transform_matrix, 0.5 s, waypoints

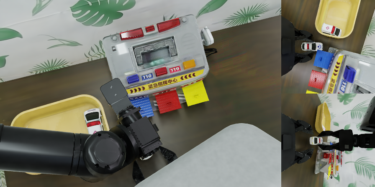R 187 27 48, 94 21 -26, 22 -98 0, 65. L 229 39 56, 3 1 -100, 23 -97 0, 39. Camera 165 51 1013, 18 -6 -98, -29 -96 0
right matrix: 0.253 0.221 0.942 0.187 0.060 -0.975 0.213 0.027 0.966 0.003 -0.259 0.048; gripper: 0.065
left matrix: 0.973 0.226 0.033 0.229 0.226 -0.974 0.006 0.039 0.034 0.001 -0.999 0.056; gripper: 0.039

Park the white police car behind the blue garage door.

right matrix: 0.253 0.221 0.942 0.187 0.061 -0.975 0.212 0.027 0.966 0.003 -0.260 0.048; gripper: 0.066
left matrix: 0.974 0.224 0.034 0.229 0.224 -0.975 0.007 0.038 0.034 0.001 -0.999 0.049; gripper: 0.028
